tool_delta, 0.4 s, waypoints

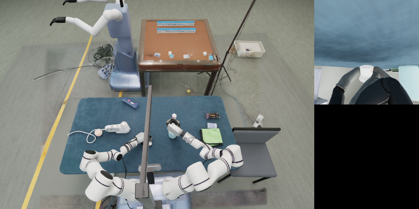R 107 1070 592, 6 43 90, -99 -8 11, 14, tips -14 99 112, -31 114 141, -28 70 86, -43 79 73, -62 80 69. L -77 1292 492, 74 57 -36, 44 -1 90, 23, tips 17 95 115, 43 114 142, 33 79 77, 44 85 63, 57 82 49. Camera 1310, -1 83 56, 100 1 0

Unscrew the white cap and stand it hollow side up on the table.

R515496507502498499486t500500500i500500500m500500500 L500500500500500500483t500500500i500500500
